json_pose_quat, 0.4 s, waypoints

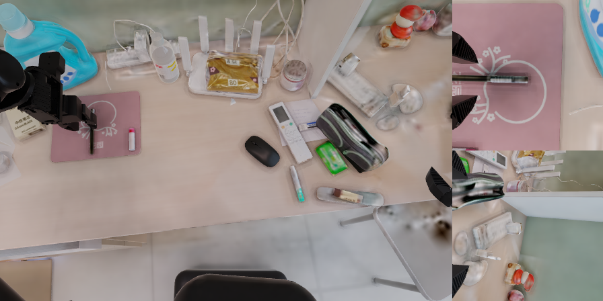R 365 -459 216, 87 33 -36, 38 -93 6, 94. L 504 423 58, 8 1 -100, 12 -99 0, 40. Camera 167 11 849, 32 1 -95, 1 -100 -1
{"right": {"position": [0.365, -0.459, 0.216], "rotation": [0.084, -0.807, -0.174, -0.558], "gripper": 0.094}, "left": {"position": [0.504, 0.423, 0.058], "rotation": [0.005, -0.997, -0.062, -0.041], "gripper": 0.040}}

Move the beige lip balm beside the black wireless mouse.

{"right": {"position": [0.364, -0.454, 0.212], "rotation": [0.034, -0.855, -0.272, -0.440]}}
